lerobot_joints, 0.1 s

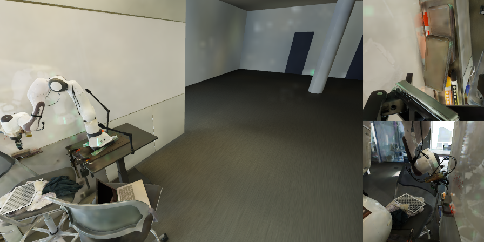R joints -19 14 -3 -128 -45 144 22, 507 -269 259, -1 -45 -89, 13 89 -45, 88. Camera 516 1583 1074, -68 -59 -43, -66 75 0
{"j1.pos": -18.7, "j2.pos": 13.8, "j3.pos": -2.9, "j4.pos": -128.1, "j5.pos": -45.3, "j6.pos": 143.5, "j7.pos": 22.3, "grip.pos": 100}

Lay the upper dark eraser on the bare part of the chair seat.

{"j1.pos": -19.1, "j2.pos": 14.3, "j3.pos": -3.2, "j4.pos": -127.5, "j5.pos": -46.6, "j6.pos": 144.5, "j7.pos": 23.2, "grip.pos": 100}
